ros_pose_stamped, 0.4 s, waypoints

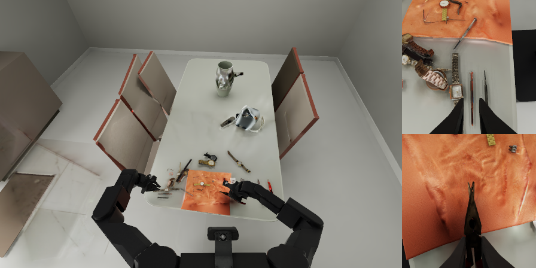R 422 -91 60, 18 43 -88, 93 -38 1, 16. L 455 340 83, -1 -73 -68, -100 3 -1, 16. Camera -53 43 1200, 64 3 -77, 1 -100 -3
right_pose: {position: {x: 0.4215, y: -0.0908, z: 0.0598}, orientation: {x: -0.805, y: -0.541, z: -0.203, w: 0.133}}
right_gripper: {position: 0.0157}
left_pose: {position: {x: 0.4548, y: 0.3404, z: 0.0828}, orientation: {x: 0.639, y: -0.658, z: 0.280, w: 0.283}}
left_gripper: {position: 0.0161}

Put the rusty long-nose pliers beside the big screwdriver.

right_pose: {position: {x: 0.4279, y: -0.1215, z: 0.0576}, orientation: {x: -0.878, y: -0.413, z: -0.219, w: 0.103}}
right_gripper: {position: 0.0000}
left_pose: {position: {x: 0.4547, y: 0.3405, z: 0.0828}, orientation: {x: 0.639, y: -0.658, z: 0.280, w: 0.283}}
left_gripper: {position: 0.0167}
